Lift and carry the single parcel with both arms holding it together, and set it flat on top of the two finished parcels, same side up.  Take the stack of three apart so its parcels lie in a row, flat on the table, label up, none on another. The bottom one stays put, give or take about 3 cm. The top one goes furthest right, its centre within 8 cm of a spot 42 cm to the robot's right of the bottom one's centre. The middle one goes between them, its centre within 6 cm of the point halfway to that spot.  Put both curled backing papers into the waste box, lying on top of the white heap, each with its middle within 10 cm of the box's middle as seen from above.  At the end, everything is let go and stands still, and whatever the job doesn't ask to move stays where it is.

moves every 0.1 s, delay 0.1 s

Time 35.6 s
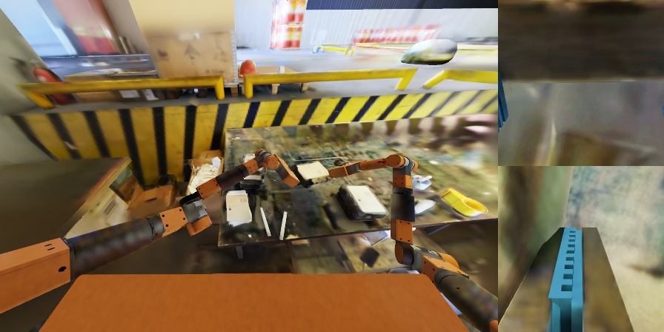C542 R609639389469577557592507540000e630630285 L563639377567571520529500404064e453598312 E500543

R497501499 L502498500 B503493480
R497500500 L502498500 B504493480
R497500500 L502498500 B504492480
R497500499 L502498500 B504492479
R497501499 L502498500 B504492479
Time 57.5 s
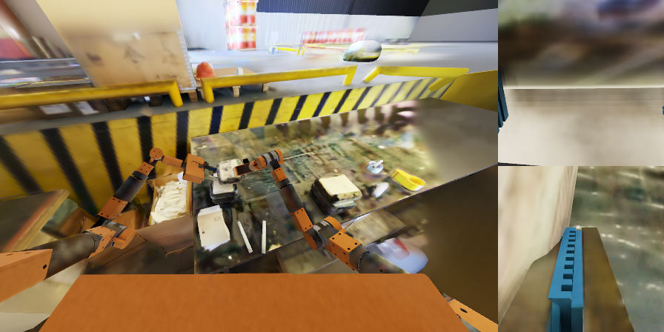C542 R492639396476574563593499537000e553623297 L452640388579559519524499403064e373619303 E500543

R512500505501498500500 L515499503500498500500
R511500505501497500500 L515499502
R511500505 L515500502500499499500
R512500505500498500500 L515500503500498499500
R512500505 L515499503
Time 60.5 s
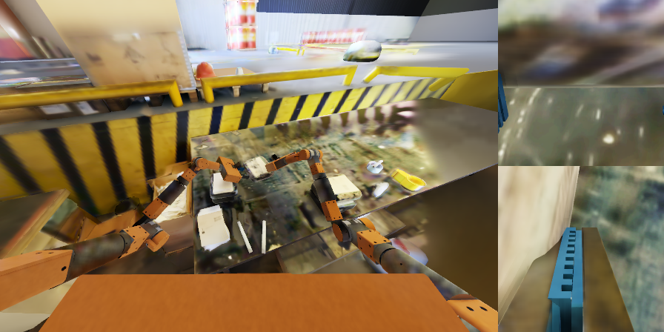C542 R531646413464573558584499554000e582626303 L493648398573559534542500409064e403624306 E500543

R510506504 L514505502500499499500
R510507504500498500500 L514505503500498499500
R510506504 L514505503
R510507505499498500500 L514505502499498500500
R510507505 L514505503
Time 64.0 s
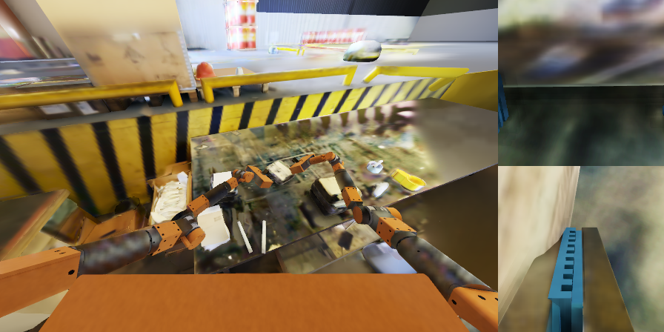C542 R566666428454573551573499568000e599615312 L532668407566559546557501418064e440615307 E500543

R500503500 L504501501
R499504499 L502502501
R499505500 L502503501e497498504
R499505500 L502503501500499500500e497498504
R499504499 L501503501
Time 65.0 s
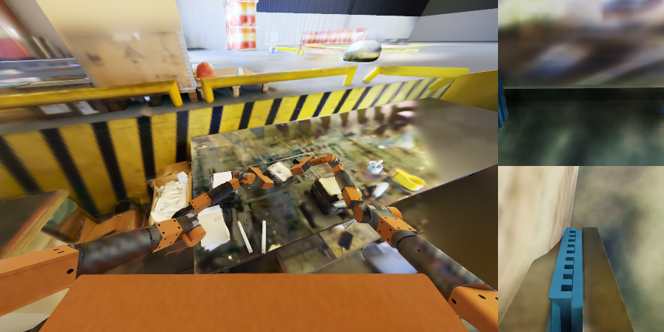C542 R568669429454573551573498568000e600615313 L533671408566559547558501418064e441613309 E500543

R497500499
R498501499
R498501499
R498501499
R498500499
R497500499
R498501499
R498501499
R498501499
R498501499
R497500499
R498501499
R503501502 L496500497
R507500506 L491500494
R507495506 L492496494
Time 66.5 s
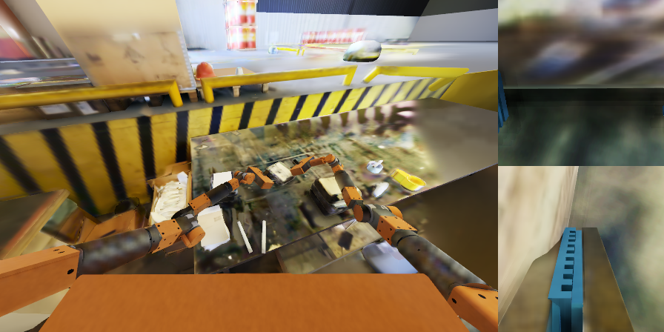C542 R568670429454573550572499569000e600614313 L533670408566559547558501418064e440614308 E500543

R506491505 L493493495
R504489503 L496489497
R501487501 L499488499
R501486500 L500486500
R501485501 L500486500
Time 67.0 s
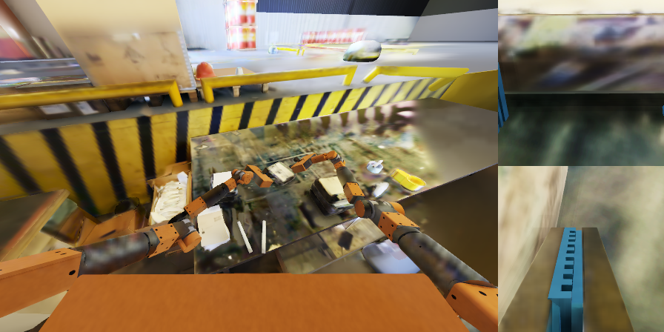C542 R569665430453573549572500569000e601611315 L531664406566558547558501418064e436618306 E500543

R500486501 L499486500
R500486501 L499486500
R501486500 L500486500
R501487500 L500488500
R500487501 L500488499
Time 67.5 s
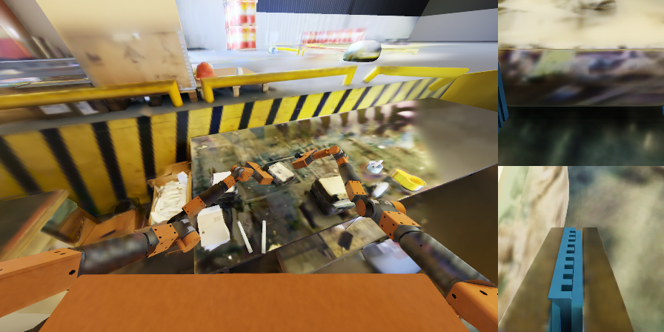C542 R569658431453573549572500569000e602610315 L531657405566558547558500418064e435619307 E500543

R500487501 L500486500
R500486500 L500486500
R501486500 L500486500
R500486501 L500486500
R500486501e495496503 L500486500
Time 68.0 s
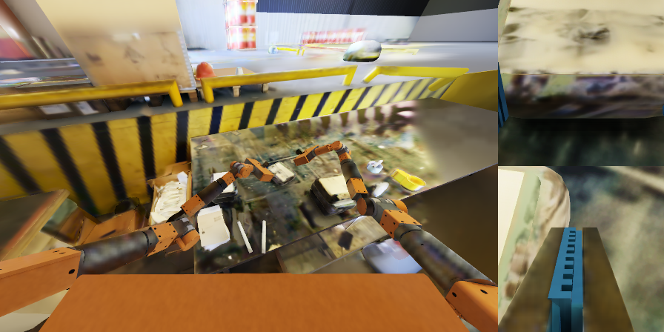C542 R569651431453573549572500569000e602609316 L531650405566558547558500418064e435618307 E500543

R500485501e494496503 L500486501
R499486501 L500487501
R499487500 L499486500
R500486500 L499486500
R501485500 L500486500
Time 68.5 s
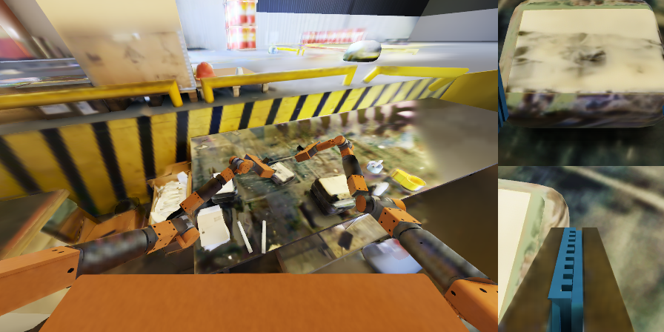C542 R570644431453573549572500569000e601607318 L530643405566558547558500418064e435616309 E500543

R501486501 L500486500
R500486501 L500486500
R500486500 L500486500
R500485500 L500485500
R500487501 L500486501
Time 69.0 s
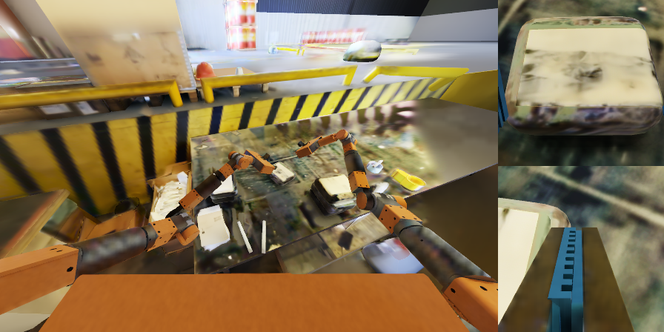C542 R570636431453573549572500569000e601604319 L530636405566558547557501418064e434614310 E500543

R500488501 L500487501
R500488500 L500488500
R500493500e495497502 L500493500
Re494499501
hold
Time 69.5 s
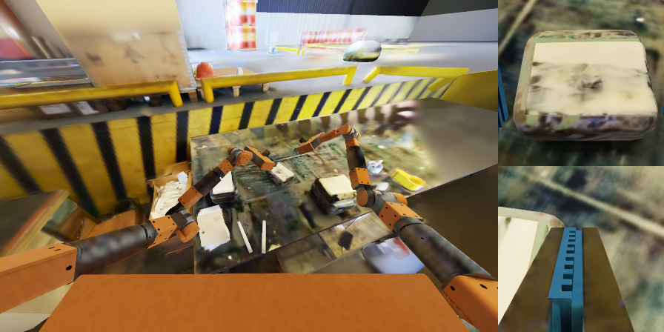C542 R571631431453573550572499569000e601602320 L530631405566558547558501418064e434613312 E500543

hold
hold
hold
L493503500499500501500e496502500
L474511501497501503500e486504501
L449520502495502506500e473508502
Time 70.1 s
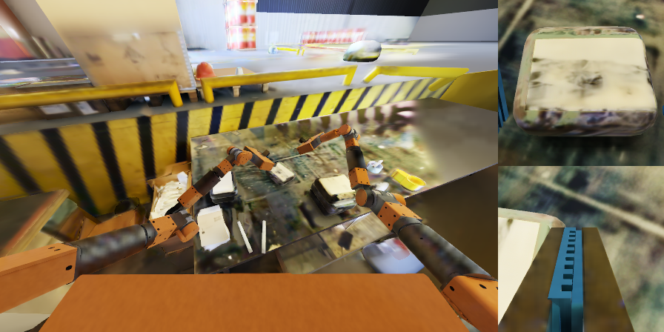C542 R570631431453573550572499569000e600602320 L528632405566560546557500418064e432613312 E500543

L426524499494504508500e460510502
L411522493493507508500e450510501
L401518487493509508500e444509499
L397509479495511508500e441507496
L399501472496514507500e440504494
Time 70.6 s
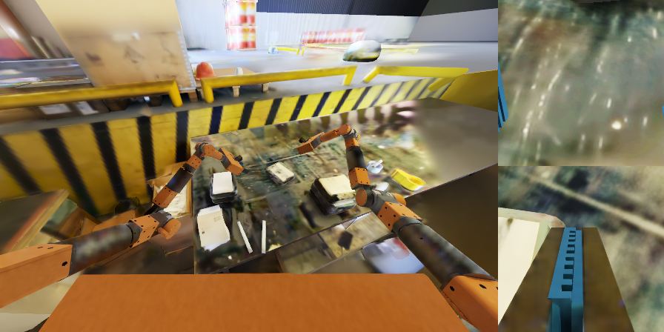C542 R570631431453573550572499569000e600602320 L485641400561573529545498411064e410617313 E500543

L405494467498515506500e442501492
L414489466500514505500e447499490
L429487469501513504500e456498490
L447488475501511503500e468497492
L469493485501506502500e481498495
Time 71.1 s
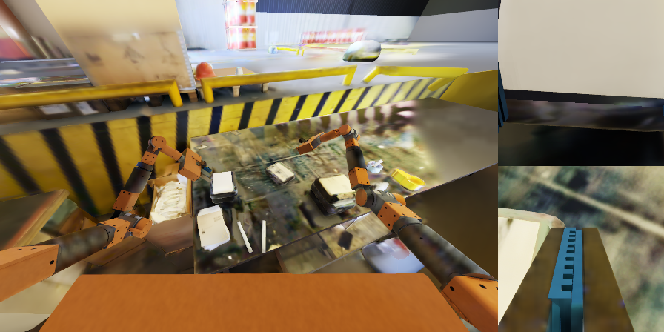C542 R570631431453573550572499569000e600602320 L441637383559580512520499402064e384617309 E500543

L488497494e492500497
L498500499
hold
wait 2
R496502499e498501500
R484509495498500498500e490504499
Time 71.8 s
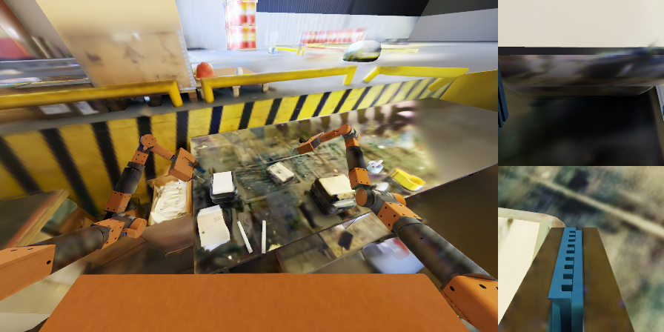C542 R570631431453573550572499569000e599603320 L436636380558581510517500401064e380616308 E500543

R468517489495502496500e480509497
R453522483494503495500e470514495
R441526477493503494500e462517491
R432525472494504494500e456519488
R426520467496506495500e451521483
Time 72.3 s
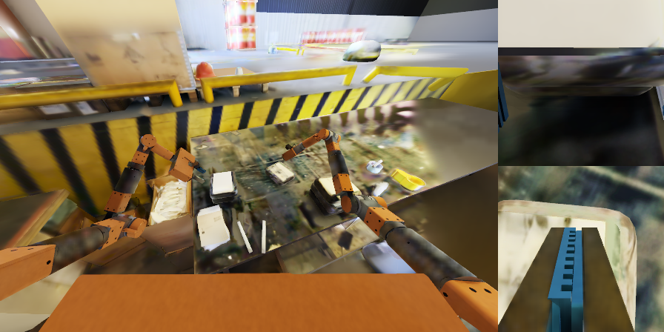C542 R549641423462581545576500565000e586609317 L436636380558581510517500401064e380616308 E500543

R423516462497507496500e449520479
R421508459499508497500e448518476
R422500458501508498500e449515473
R426493457502508500500e452512472
R433487459503508503500e457510472
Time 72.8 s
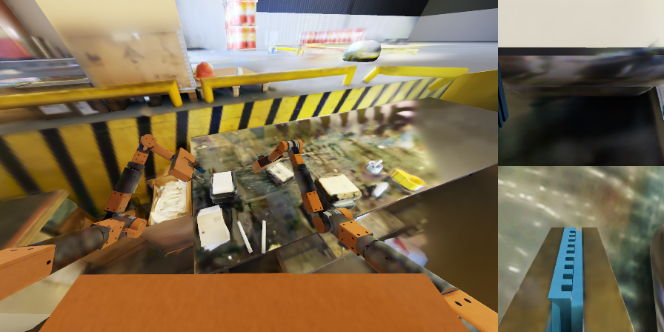C542 R510645404475584548586496552000e561618306 L436636380558581510517500401064e380616308 E500543

R443483462504508504500e463507473
R454483467504507504500e470505477
R465486475503505504500e477503482
R480491485501502502500e486501489
R493497494e495500496
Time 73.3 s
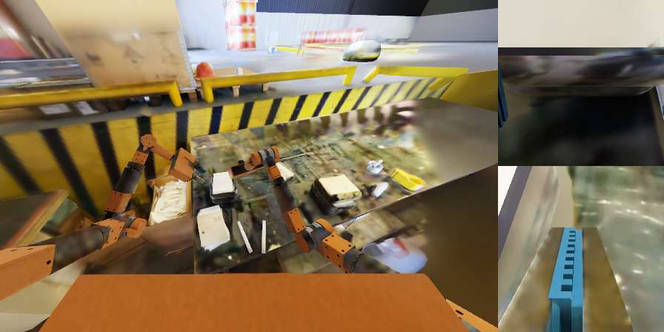C542 R486637387476580555591499541000e544620294 L436636380558581510517500401064e380616308 E500543

hold
hold
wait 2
R499506500 L499506499
R499512499 L499512499
R499514499 L500515498
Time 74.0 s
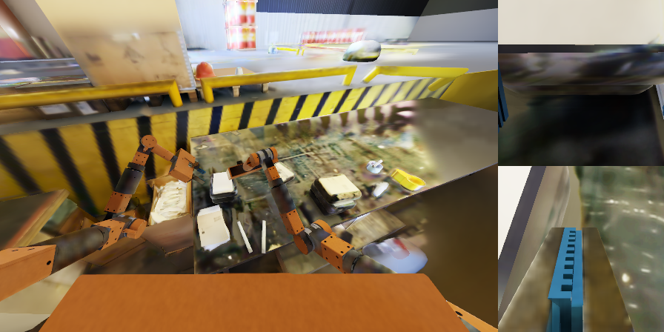C542 R484638386476580555591500541000e543621293 L436637380558581510517500401064e380617307 E500543

R499514499 L500514498
R499514499e509507499 L500514499
R500515499e510507500 L500515499
R501515500 L500515499
R500514499 L500514499
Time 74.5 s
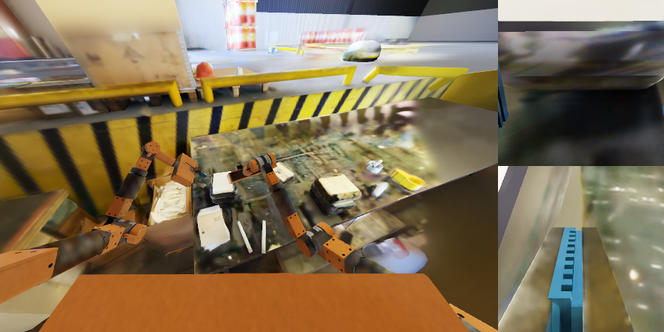C542 R484645386476580556591499541000e546623292 L436645380558581510517500401064e380620304 E500543

R499513499 L500513499
R499512500 L500512499
R500509500 L500509499
R500508499e507504501 L501508499
R499509499e507504501 L501509500
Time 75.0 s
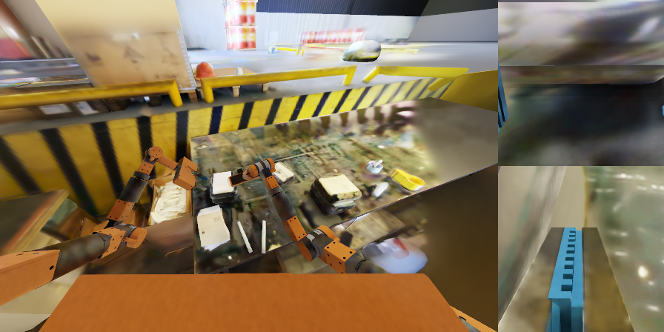C542 R484651386476580555591500541000e546625290 L436650380558581510517500401064e380622302 E500543

R500509500 L501509500
R500507500 L500507500
R500507500 L501506499
R499506500 L501506500
R498505499 L502505500
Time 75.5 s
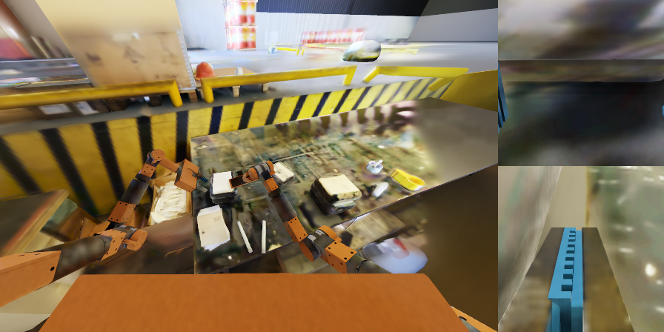C542 R483655386476580555591499541000e548627290 L436654380558581510517500401064e381624301 E500543

R497503499 L503504500
R496503499 L504503500
R496503500 L504503500
R496503499e503501502 L504503501
R497502499e505501503 L503503501
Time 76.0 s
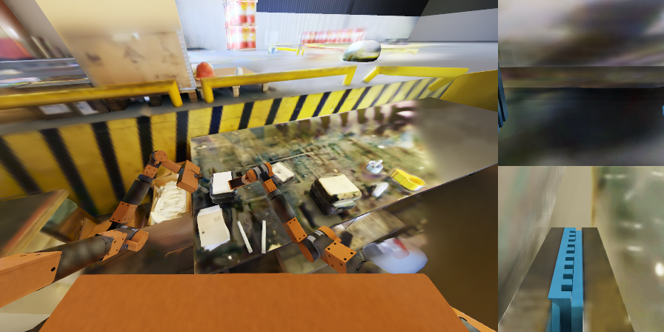C542 R482657386476580555591499540000e548627290 L437655380558581510517500401064e381624301 E500543

R497501500 L503502500
R497501500 L504500500
R496500499 L505500500
R495500499 L505501501
R495500499 L505501501
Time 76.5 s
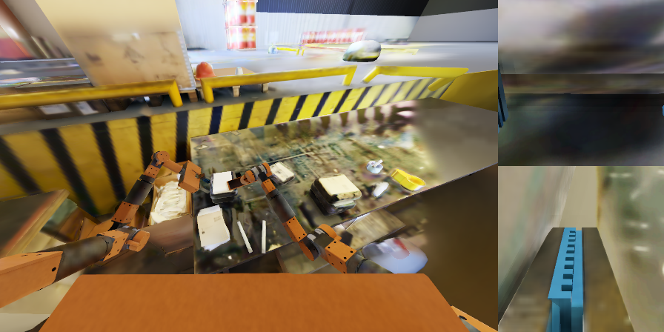C542 R481657386477580555592499540000e548626291 L439656380558581510517500401064e383625301 E500543

R497500499 L503500500
R498500499
R498500499
R498500499
R498500499
R498500499
R498500499
R498499499
R498500499
R498500499
R498499499
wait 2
R498500499
R498494499 L502494500
R498488499 L502488500
R498486499 L502486500
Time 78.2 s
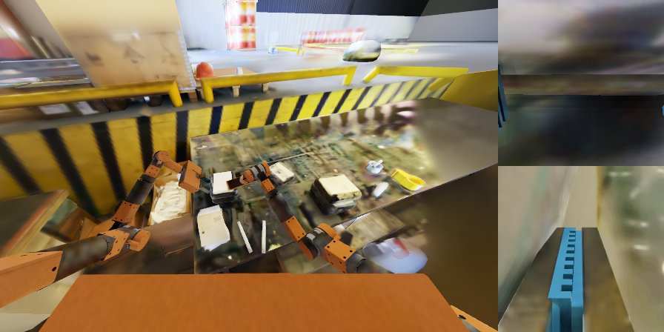C542 R481657385478580555592499539000e548626291 L439656380557581509517499402064e383624302 E500543

R498487500 L501487501
R498492500 L501493501
R498497500 L502498500
R498499500
R498499499
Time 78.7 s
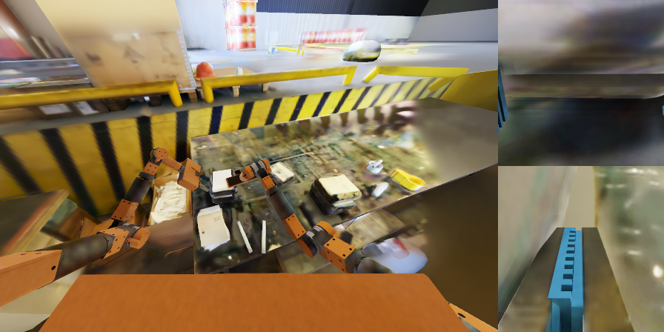C542 R481653386478580555592499539000e547624292 L439652380557581509518499402064e383623303 E500543

R498499499
R498500499
R498500499
R498500500
R498499500
R498499499
R498499499
R498499499
hold
R498494499 L502494500
R499488500 L502488500
R503489502 L506489503
R507493503 L511493504
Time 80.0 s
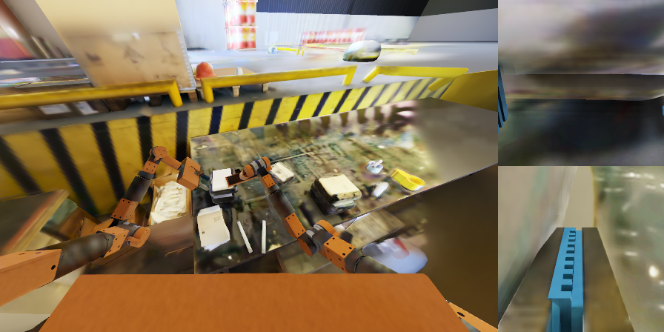C542 R481650386478580555592499539000e547624293 L440650380557581509518499402064e383622304 E500543

R511497504 L514497505
R512499505 L515499505
R512500505 L515500505
R512501505501499501500e513504504 L515500505
R512501505e513504504 L515499505
